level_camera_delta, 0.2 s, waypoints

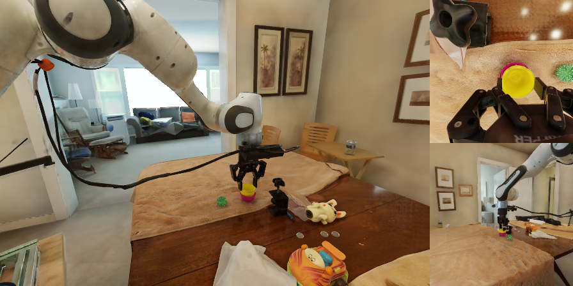R 119 339 608, 0 100 0, -96 0 -28, 59. Camera 405, -1 26 97, 100 2 0

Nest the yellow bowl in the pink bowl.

R502509500500500500460
